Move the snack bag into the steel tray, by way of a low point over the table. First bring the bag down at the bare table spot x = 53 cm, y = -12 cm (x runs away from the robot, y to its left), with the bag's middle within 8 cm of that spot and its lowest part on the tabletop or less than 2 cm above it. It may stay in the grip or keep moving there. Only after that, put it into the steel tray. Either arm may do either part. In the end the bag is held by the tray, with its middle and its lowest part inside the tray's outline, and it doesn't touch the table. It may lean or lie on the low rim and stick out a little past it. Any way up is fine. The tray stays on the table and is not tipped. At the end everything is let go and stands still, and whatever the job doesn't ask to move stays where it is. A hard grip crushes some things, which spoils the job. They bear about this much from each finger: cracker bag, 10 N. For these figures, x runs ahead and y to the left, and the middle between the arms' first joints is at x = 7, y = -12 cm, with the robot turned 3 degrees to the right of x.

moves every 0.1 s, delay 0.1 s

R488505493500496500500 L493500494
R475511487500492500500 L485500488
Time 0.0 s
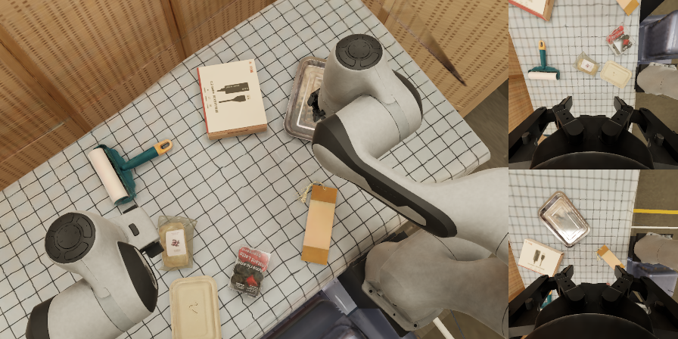C574 R540745341503600497560496420085e609657248 L439743273500600500556500417085e507658175

R472512485500492500500 L483500487
R465516482500490501500 L477500482
R462519481500489502500 L474500479
R458522480500488502500 L471500476
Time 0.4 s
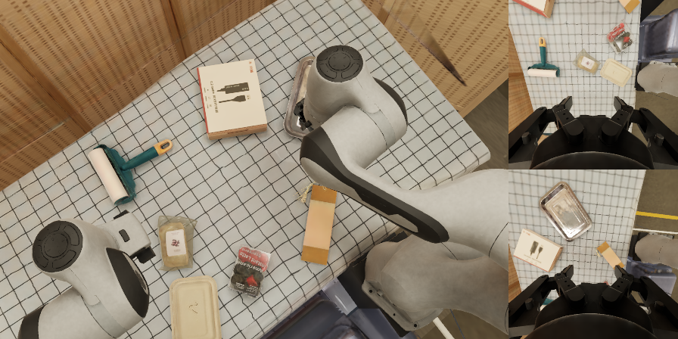C574 R532747336504600498567496426085e608656250 L434743269501600501557500418085e507658175

R469519484500491502500 L477500481
R468519484500491501500 L477500481
R467520483500490502500 L476500481
R461521480500488502500 L472500478
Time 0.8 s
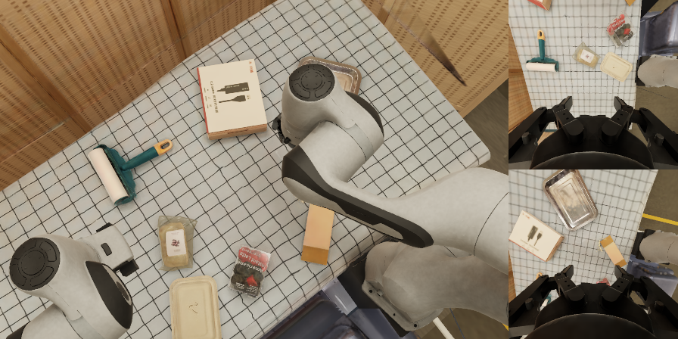C574 R522752331504600498574496433085e606654255 L428743264501600501557501418085e507658175

R469517483499490502500 L477500482
R467518483499490502500 L476501482
R465517483499489502500 L476501482
R459518481499488502500 L472502480
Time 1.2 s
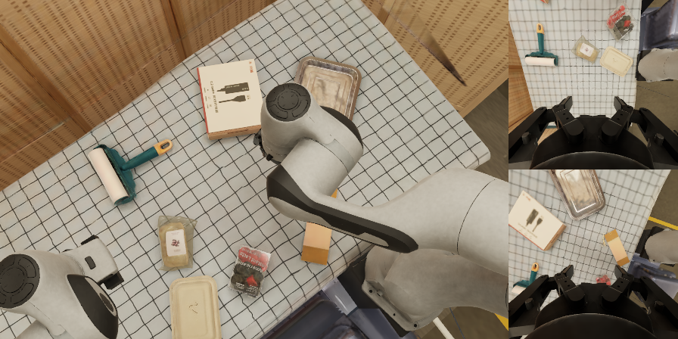C574 R514756325503600499580497440085e602653259 L422742259500600502557501418085e507658175

R466514485499490502500 L477502485
R464515485499489501500 L480503488
R462516484499489502500 L482503490
R457518481499487502500 L482503490
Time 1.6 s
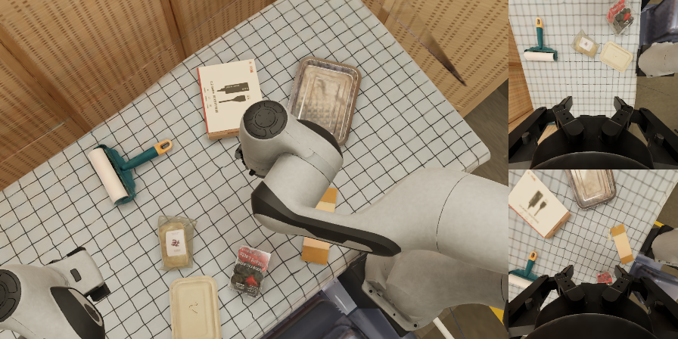C574 R505760320503600500586497448085e597651263 L418742255500600502557501418085e507658175

R465515485498490502500 L484503492
R464516484498490501500 L487503495
R462517484498489501500 L490503497
R457519481499487502500 L492503498
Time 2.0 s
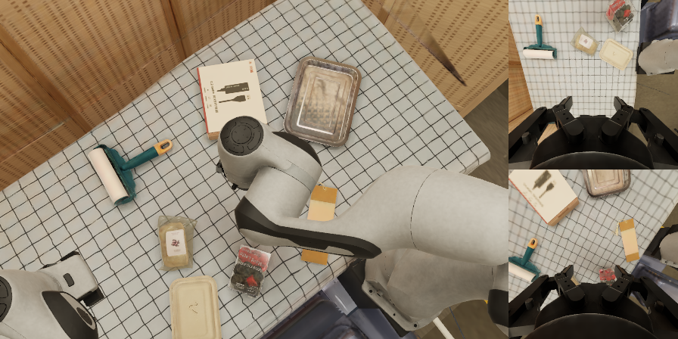C574 R495764315503600500590497457085e590650268 L416742253501600502557501418085e506657176

R465516485499490501500 L492503498
R464517484499489501500 L492503498
R462517485499488501500 L493503498
R458519483500486501500 L495502499
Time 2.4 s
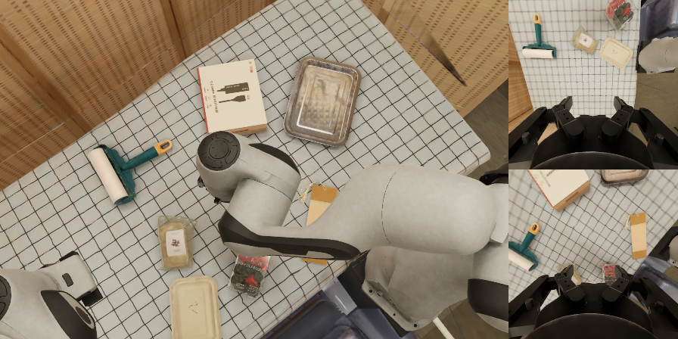C574 R486768309502600499594498466085e583650272 L415743253500600501556501417085e506657177

R466516488500489501500 L497501499
R465517486500489501500
R462518486500488501500
R458519484501487501500
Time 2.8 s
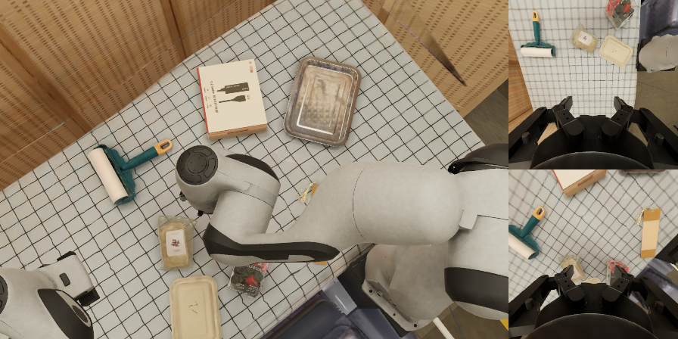C574 R476772304502600499597498476085e575651277 L414743253500600500556500417085e505656178

R466516487501489501500
R464518486500489501500
R462520485500489501500
R458522483500487501500
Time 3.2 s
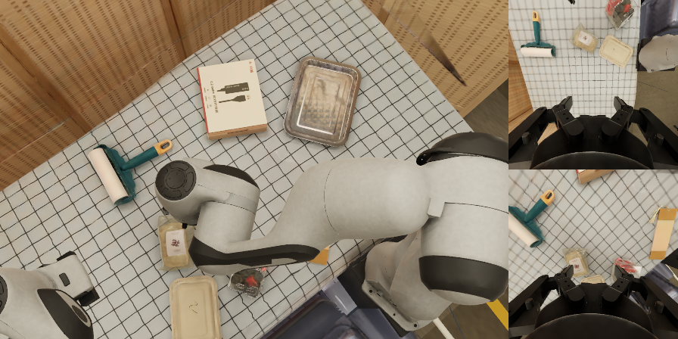C574 R467776299501600499599499486085e566653281 L414743253500600500556500417085e505656178

R466518487500490501500
R465522486500490501500
R464525487500489501500
R462526486501488501500
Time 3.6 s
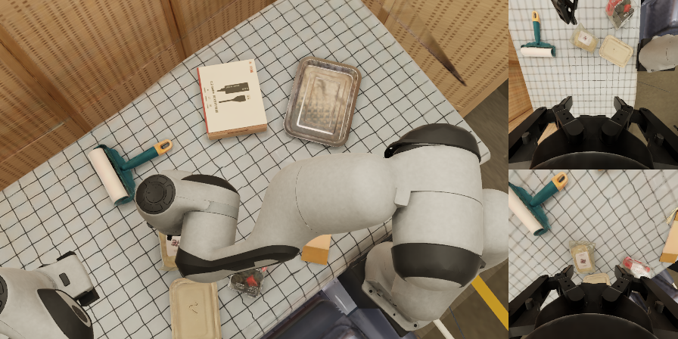C574 R458781295501600499600499496085e558656285 L414743253500600500556500417085e505656178

R467523487500490501500
R474525490500491501500
R481525495500492502500
R486524498500493502500
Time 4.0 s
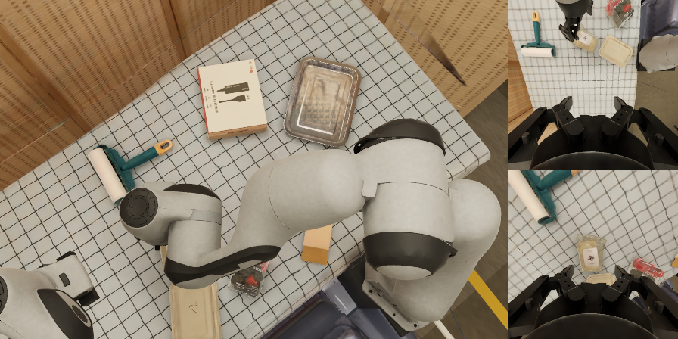C574 R452788291501600500600499505085e550660288 L414743253500600500556500417085e505656178

R489521499500493502500
R491518499500494501500
R491515500501494501500
R491513500501495501500
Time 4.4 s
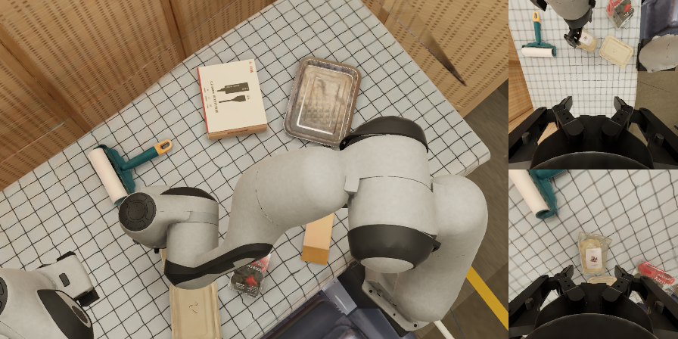C574 R450793290502600499600498509085e546663290 L414743253500600500556500417085e505657177

R492512500501495502500
R492512500501495502500
R493511501501495502500
R494509502501496502500
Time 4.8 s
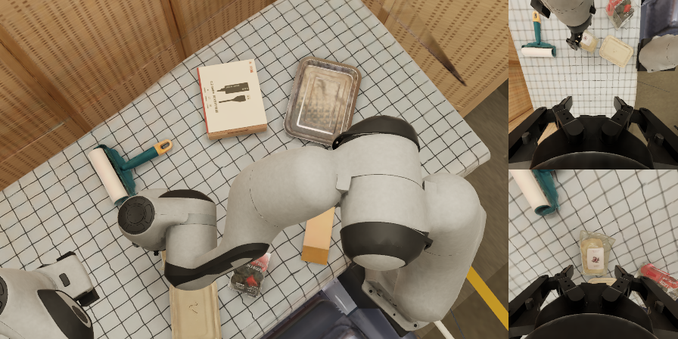C574 R449796289501600499599499512085e544664291 L414743253500600500556500417085e505657177

R495506502501497501500
R495504503
R495503503
R496503502
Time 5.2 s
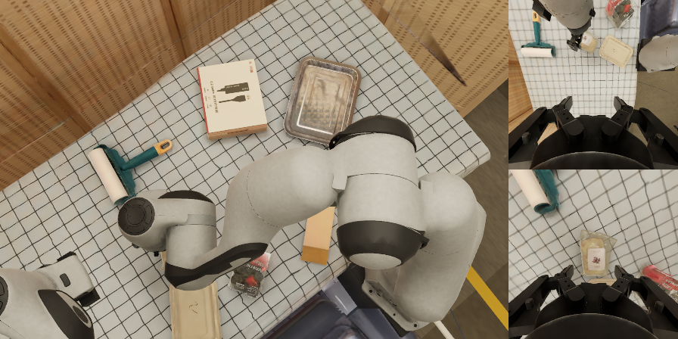C574 R449797289501600499599499513085e543665291 L414743253500600500556500417085e505657177

R497503502
R497503502
R498502501
R498501501
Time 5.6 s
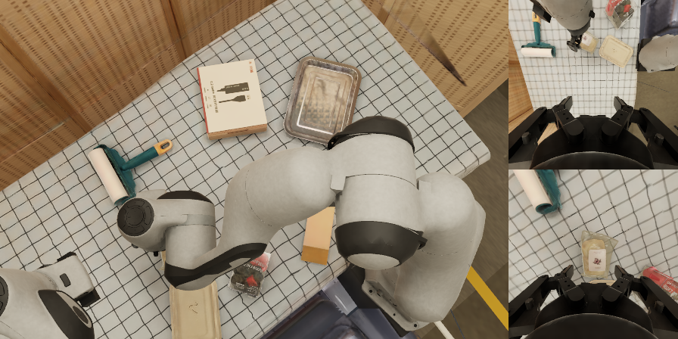C574 R448797290501600500599499514085e543665291 L414743253500600500556500417085e505657177

hold
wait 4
R500512501
R500525502500501500500
R500535501
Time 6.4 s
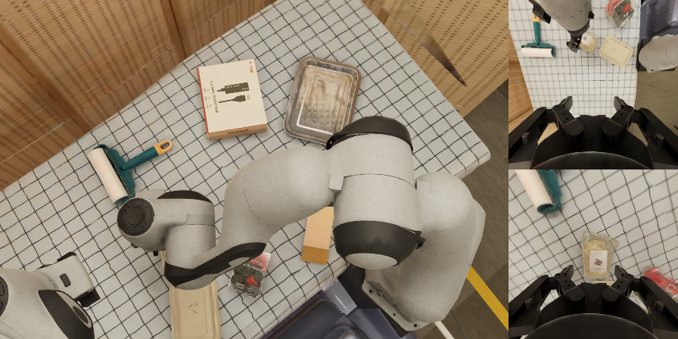C574 R447799290500600501599500515085e541667292 L414743253500600500556500417085e505657177

R500540500
R500538499
R499533498499503500500
R497526499500503500500
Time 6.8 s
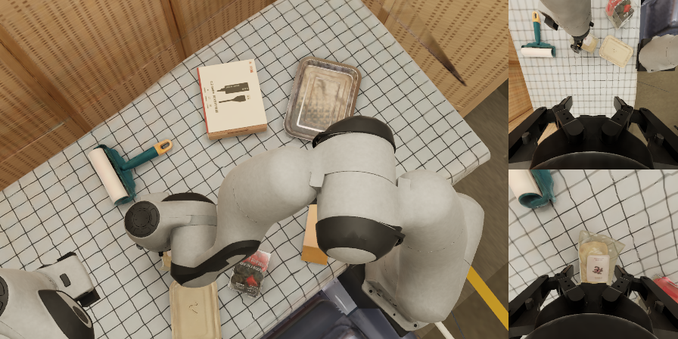C574 R448811291501600500599500517085e536671294 L414743253500600500556500417085e505657177

R497520499500503501500
R497514499500504501500
R497510499500504500500
R498505499501504500474
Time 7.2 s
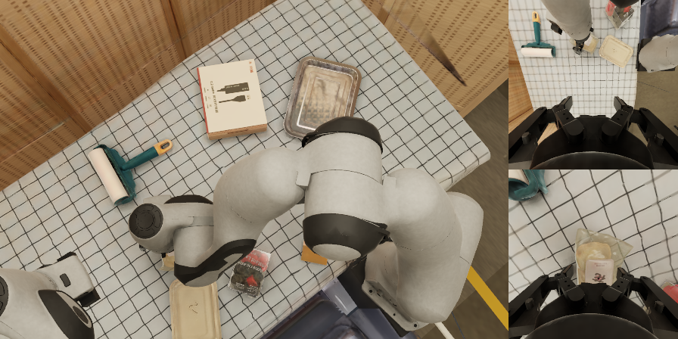C574 R448816290500600499599500517085e533674295 L414743253500600500556500417085e505657177

R498502500501503500474
R498500500501503500478
R499500500500504500488
R499500500500504500500
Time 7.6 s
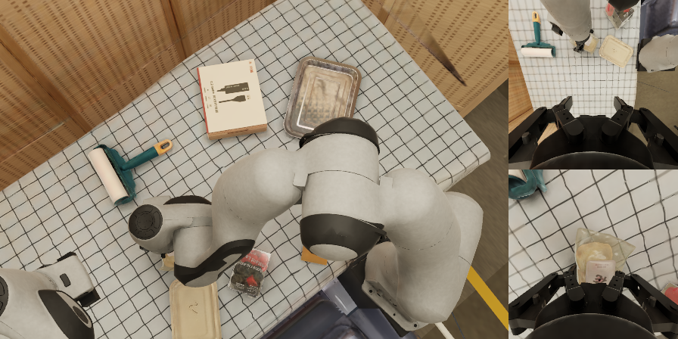C574 R447817290500600500599500517059e532675295 L414743253500600500556500417085e505657177

R500500499500504500500
hold
hold
hold
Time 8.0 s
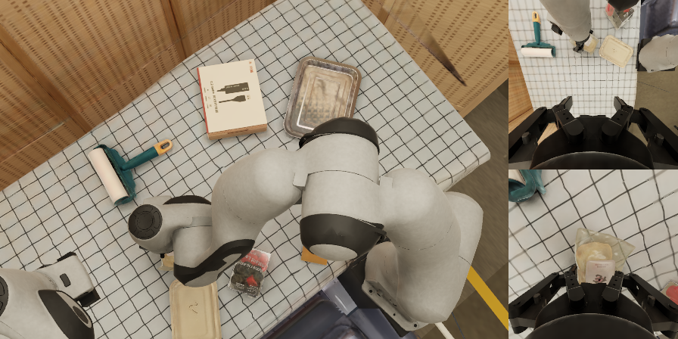C574 R448817290500600500599500514060e532675295 L414743253500600500556500417085e505657177

hold
hold
hold
R500492500
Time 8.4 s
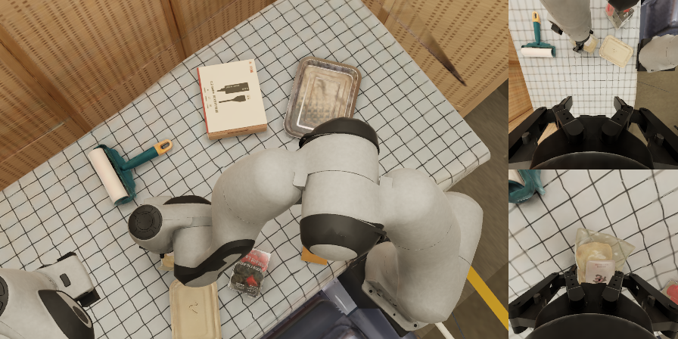C574 R447817290500600500599500513060e533675295 L414743253500600500556500417085e505657177

R500484500
R502472502
R504461505
R509454510
R514452514
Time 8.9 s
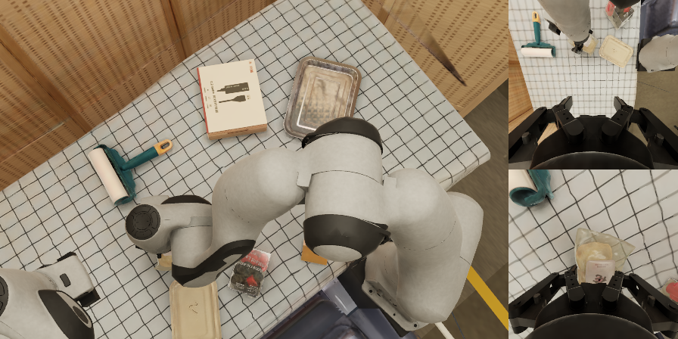C574 R445811291498600500599502513060e535673294 L414743253500600500556500417085e505657177

R516464511
R518476507499498497500
R518487501498497497500
R517493498498497497500
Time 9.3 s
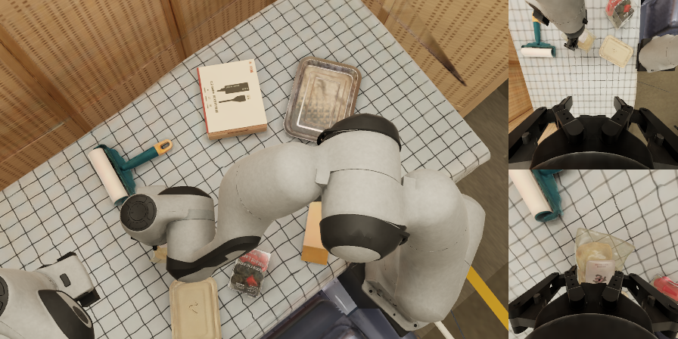C574 R445803294498600502599502512060e539669294 L414743253500600500556500417085e505657177

R515494498498498497500
R514494499498498498500
R511493501
R508493501
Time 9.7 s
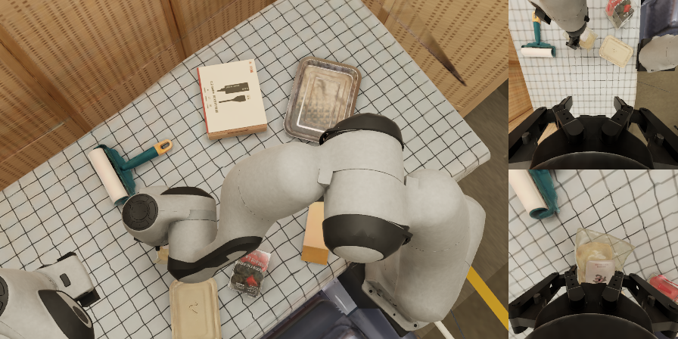C574 R448803293499600500599501513060e540668294 L414743253500600500556500417085e505657177

R505495501
R502497500
hold
R499502499
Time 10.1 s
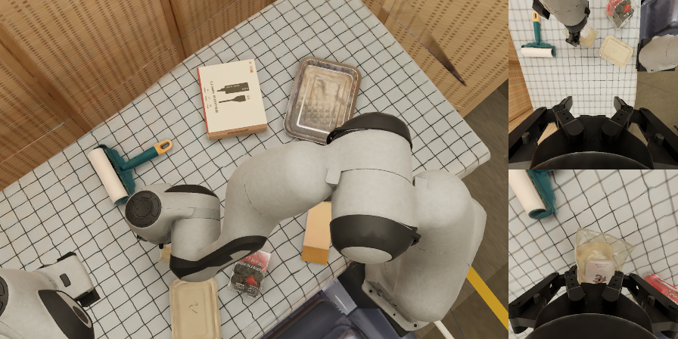C574 R450801294500600500599500514060e542666293 L414743253500600500556500417085e505657177

R498502499
R498502500
R498502500
R498502500
R498502500
R498502500
R498502500
R498502500
R498502500
R497502500
R497501500
R497501500
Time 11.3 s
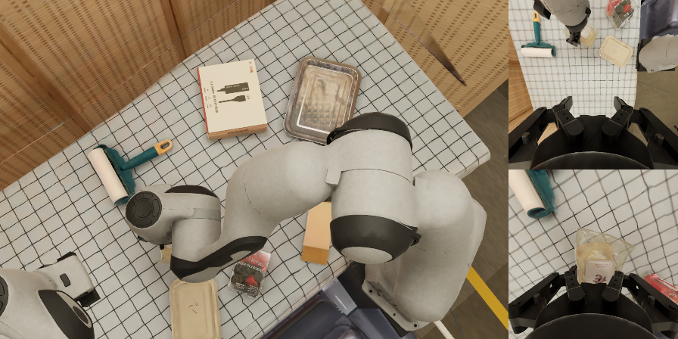C574 R450802294500600500599500514060e542666293 L414743253500600500556500417085e505657177

R497500500
R497500500
R497500500
R498500500
hold
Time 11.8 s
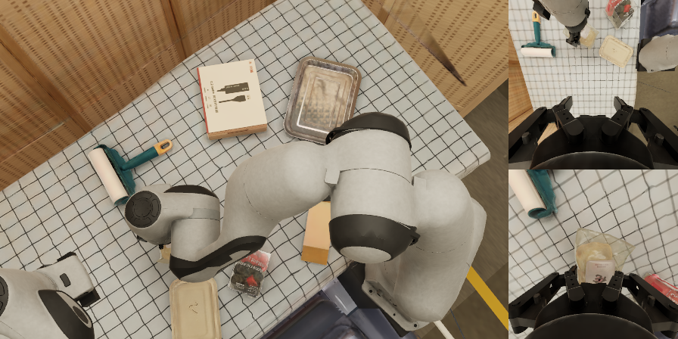C574 R449802294500600500599500514060e542667293 L414743253500600500556500417085e505657177

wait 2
R507500513
R513500527
R514500527
R519501535
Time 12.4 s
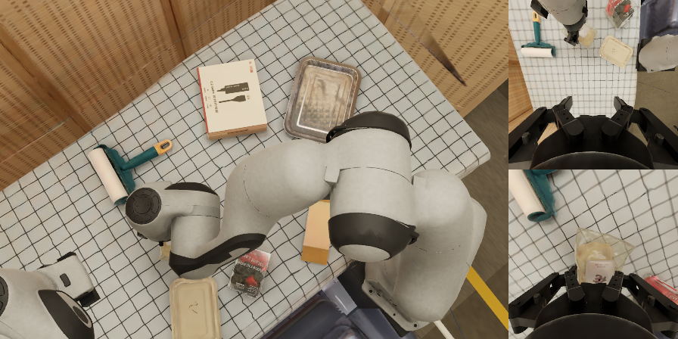C574 R450802298500600500599500513060e542667295 L414743253500600500556500417085e505657177

R524501537
R527501540
R529505541
R530509541
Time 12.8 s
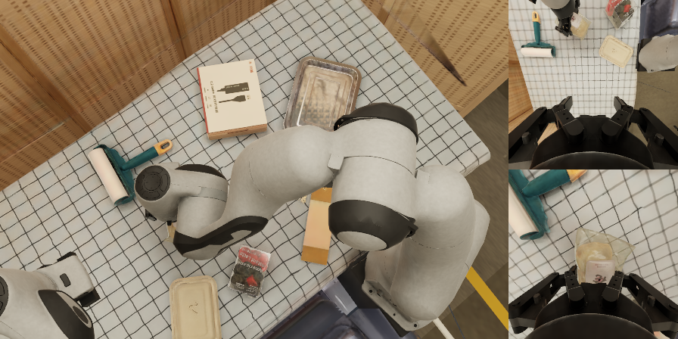C574 R455804310501600500599500512060e543667298 L414743253500600500556500417085e505657177

R527509534
R525516530
R523523527
R518522520
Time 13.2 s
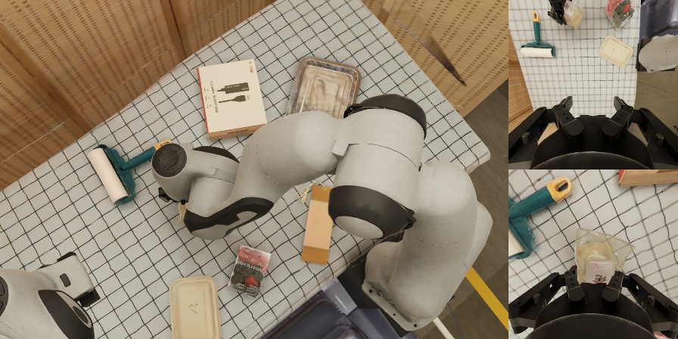C574 R461808321500600500599500512060e545667302 L414743253500600500556500417085e505657177

R518519520
R519514521
R520507522501497500500
R521503522501497500500
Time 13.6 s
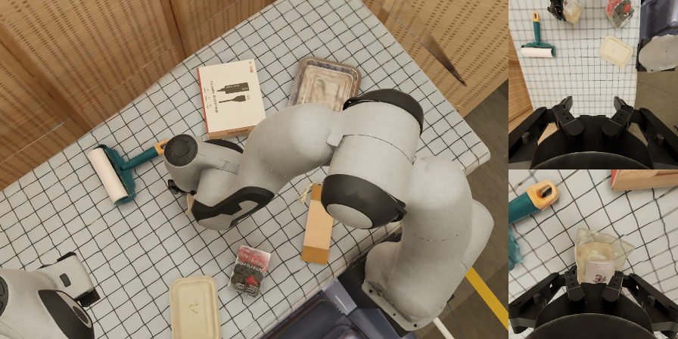C574 R465813327501600499599500511060e544669306 L414743253500600500556500417085e505657177

R525496523501497501500
R528490523501497501500
R537478526501497501500
R544465527
